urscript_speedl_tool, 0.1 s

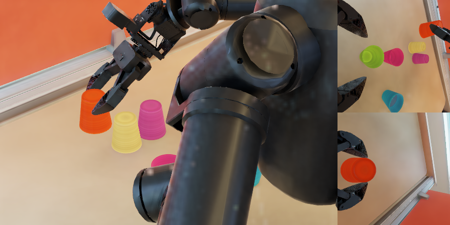R -176 719 1061, -68 68 -26, -36 -1 93, 60. L 30 754 806, -15 71 69, 98 0 21, 92. Camera 878, 0 57 82, 100 0 0

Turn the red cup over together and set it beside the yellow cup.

speedl(in_tool([-0.100, 0.004, 0.104, 0.00, 0.00, 0.00]), a=5) # right
rq_move(201) # right
speedl(in_tool([-0.039, 0.002, 0.116, 0.00, 0.00, 0.00]), a=5) # left
rq_move(1) # left
